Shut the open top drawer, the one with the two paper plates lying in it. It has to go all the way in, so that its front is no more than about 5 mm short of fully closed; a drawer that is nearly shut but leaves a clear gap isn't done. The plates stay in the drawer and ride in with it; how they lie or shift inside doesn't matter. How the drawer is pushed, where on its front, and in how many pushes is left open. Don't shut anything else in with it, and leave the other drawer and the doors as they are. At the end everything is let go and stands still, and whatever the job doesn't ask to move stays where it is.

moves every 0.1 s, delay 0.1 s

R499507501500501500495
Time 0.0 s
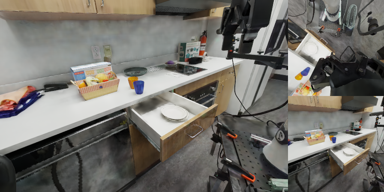C527 R554517328503600494481494402088e669462314

R498515502501503501495
R495529505501506501482
R493539507502508502485
R492544508502509502488
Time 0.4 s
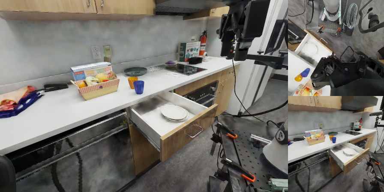C527 R553521329503600494479495402075e669462314

R492546508502510503481
R492547509501511503484
R492548509501512503487
R494535506500509502500
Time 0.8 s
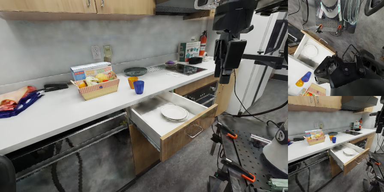C527 R551537332501600495470496405051e668462313

R494535506500509502484
R492537506499510502484
R490543507499511502487
R492535506499509502500
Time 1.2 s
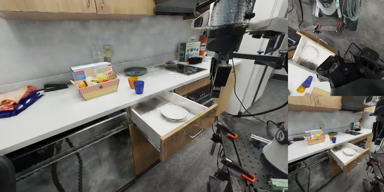C527 R550548333499600495463495407035e666461313

R492536506499510502484
R491538506499511502484
R491543507499512502487
R493534506499509502500
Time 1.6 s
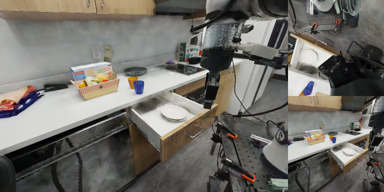C527 R548560335498600494456493411019e661458313

R493536507500509502484
R491538507500510502484
R490544508500512503487
R493535506500510502500
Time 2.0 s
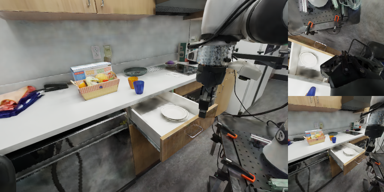C527 R546571337495600494449492414003e655456314

R493537507500510502500
R491539508500511503500
R490544508500512504500
R493536507500510503490
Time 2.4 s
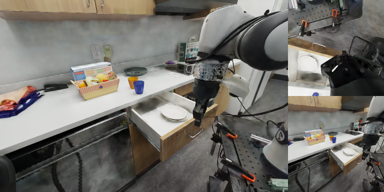C527 R544582339492600494442491419003e646453317

R493538507501510503497
R491539508502511504498
R490544509502513505500
R493537507501511504500
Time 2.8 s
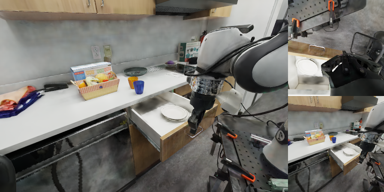C527 R542593340487599497435489425000e634452320

R491538510502511505500
R488539514503512506500
R487539515503512507500
R486537517503512507500
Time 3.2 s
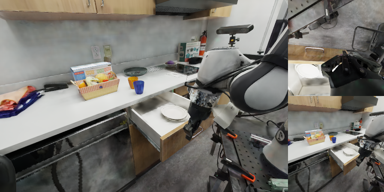C527 R539604344481598501428487432000e619453325

R484534520503512507500
R482526519503511507500
R481519518502510506500
R481512518502508506500
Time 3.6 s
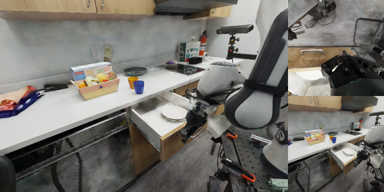C527 R536612349475597507423484438000e605456331

R481507518502508506500
R481503518502506505500
R482502519502505504500
R479501525503503504500
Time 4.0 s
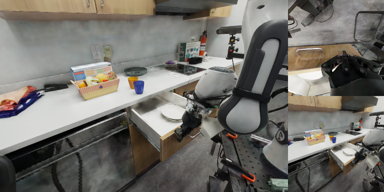C527 R532613353471595510421482442000e598459334

R477500531503503504500
R472500540505502505500
R466499549506502506500
R468499547506501506500
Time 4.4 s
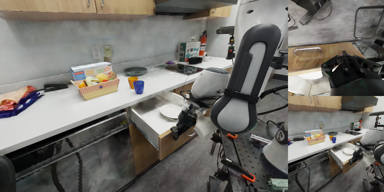C527 R529614357470595512420481444000e595460336

R465499550507501506500
R464499552507501506500
R465499551507500506500
R463499553507500506500
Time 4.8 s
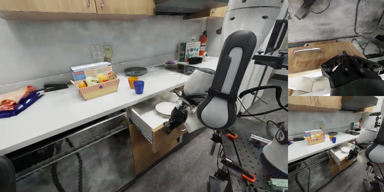C527 R521614368466592517419480445000e590464340

R462499554508500506500
R463499552508500506500
R462499553508500506500
R462499554508500507500
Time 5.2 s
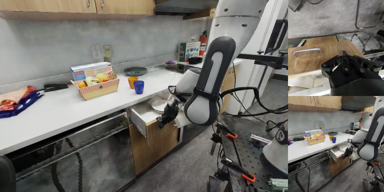C527 R514614378463590521419479445000e586467344

R463499552508500506500
R463499553508500506500
R462499554508500506500
R464499552508499506500
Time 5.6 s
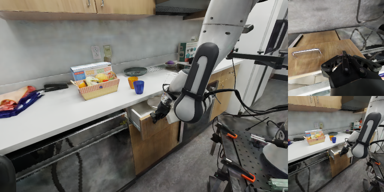C527 R505615391459587527419478446000e581472349

R463499553508499506500
R462499554508500506500
R464499552508500506500
R463499552508500506500
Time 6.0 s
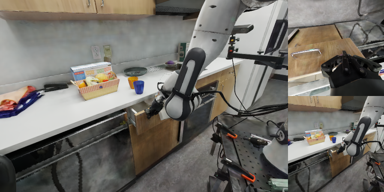C527 R497615402455584531419477446000e578477353

R464499550508500506500
R467499546508499506500
R471499541507499505500
R475499536507499504500
